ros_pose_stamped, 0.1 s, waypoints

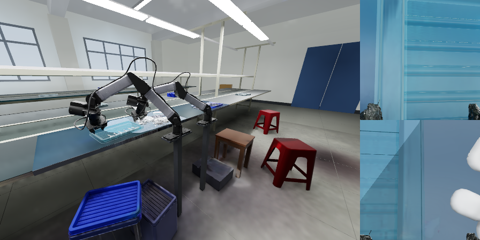R 334 286 64, 61 -2 -79, 11 -99 11, 50. L 338 556 56, 57 -10 -81, 10 -98 19, 49. Camera -543 710 371, 66 -68 -32, -71 -70 0
right_pose: {position: {x: 0.3343, y: 0.2856, z: 0.0639}, orientation: {x: 0.944, y: 0.070, z: 0.321, w: 0.034}}
right_gripper: {position: 0.0497}
left_pose: {position: {x: 0.3376, y: 0.5565, z: 0.0558}, orientation: {x: 0.949, y: 0.076, z: 0.296, w: 0.076}}
left_gripper: {position: 0.0487}

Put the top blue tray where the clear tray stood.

right_pose: {position: {x: 0.3363, y: 0.2949, z: 0.1044}, orientation: {x: 0.941, y: 0.058, z: 0.334, w: -0.009}}
right_gripper: {position: 0.0499}
left_pose: {position: {x: 0.3503, y: 0.5869, z: 0.0994}, orientation: {x: 0.941, y: 0.058, z: 0.332, w: -0.012}}
left_gripper: {position: 0.0496}
